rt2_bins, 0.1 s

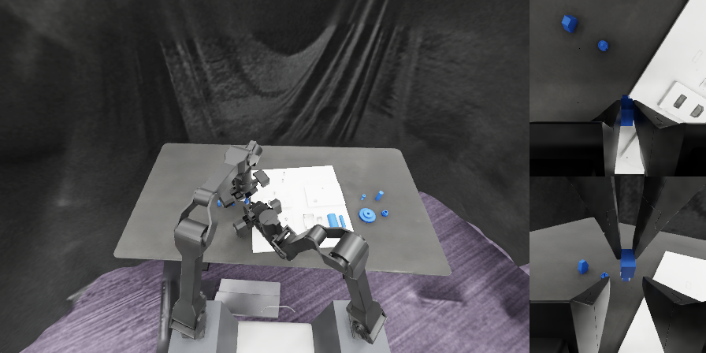R 375 98 76, 81 54 -25, 56 -83 1, 31. L 395 113 104, 8 5 -100, 56 -83 0, 9. Camera -90 22 844, 62 2 -78, 0 -100 -2

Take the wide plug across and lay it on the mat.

0 128 128 128 128 128 128 163 128 128 129 128 128 128 244
